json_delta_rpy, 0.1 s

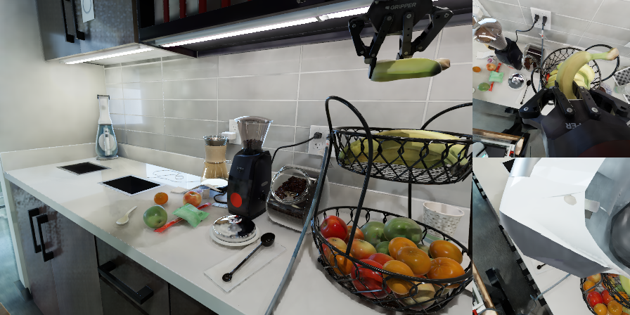R 519 -464 453, 52 7 -85, 17 -98 2, 35. Camera 2 -464 381, 84 50 -22, 51 -86 3

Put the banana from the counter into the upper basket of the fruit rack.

{"arm": {"position": {"x": 0.6, "y": -2.5, "z": -1.0}, "rotation": {"roll": -0.1, "pitch": -0.3, "yaw": -0.3}}}
